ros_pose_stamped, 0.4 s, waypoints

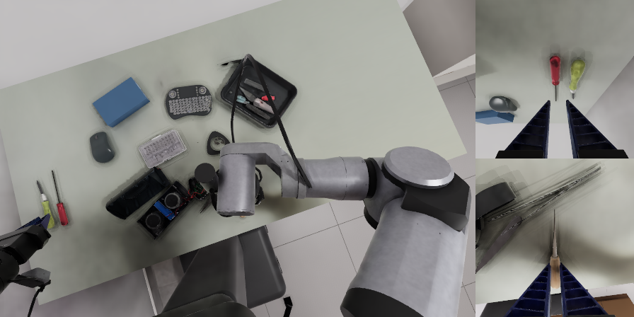R 162 -186 14, -15 3 -99, -21 -98 0, 14. L 298 324 73, 44 -1 -90, 0 100 -1, 26. Camera 214 -191 702, 11 -4 -99, -33 -94 0
right_pose: {position: {x: 0.1621, y: -0.1858, z: 0.0140}, orientation: {x: -0.991, y: 0.105, z: 0.077, w: 0.007}}
right_gripper: {position: 0.0144}
left_pose: {position: {x: 0.2982, y: 0.3237, z: 0.0732}, orientation: {x: -0.001, y: 0.974, z: -0.004, w: 0.227}}
left_gripper: {position: 0.0255}

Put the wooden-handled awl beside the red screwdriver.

right_pose: {position: {x: 0.1620, y: -0.1858, z: 0.0276}, orientation: {x: -0.991, y: 0.105, z: 0.077, w: 0.007}}
right_gripper: {position: 0.0000}
left_pose: {position: {x: 0.3026, y: 0.3050, z: 0.0746}, orientation: {x: 0.042, y: 0.972, z: -0.001, w: 0.232}}
left_gripper: {position: 0.0251}
